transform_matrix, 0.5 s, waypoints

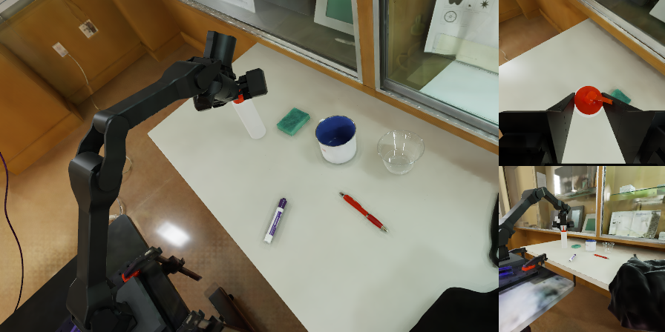R 564 211 170, 42 46 -78, 74 -67 0, 38. Camera 310 -403 704, 17 60 -78, 70 -63 -34
matrix: 0.524 0.740 0.420 0.564 0.580 -0.672 0.460 0.211 0.623 0.002 -0.782 0.170; gripper: 0.038

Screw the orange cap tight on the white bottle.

matrix: 0.775 0.145 0.615 0.566 0.106 -0.989 0.100 0.213 0.623 -0.012 -0.782 0.169; gripper: 0.034
